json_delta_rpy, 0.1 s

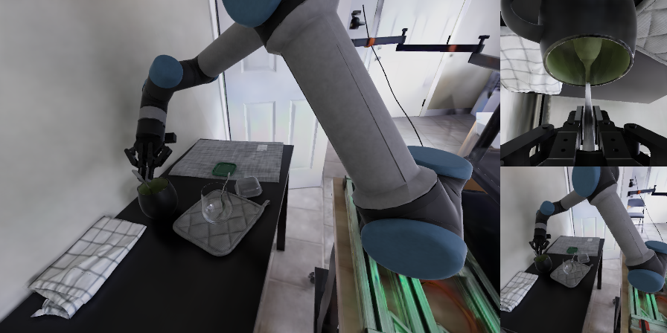R 636 66 159, -25 75 -61, -95 -31 0, 9. Camera 209 417 467, 28 -79 -54, -95 -30 -6

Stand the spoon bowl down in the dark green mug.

{"arm": {"position": {"x": 0.4, "y": 0.1, "z": -3.7}, "grip": 0.01}}
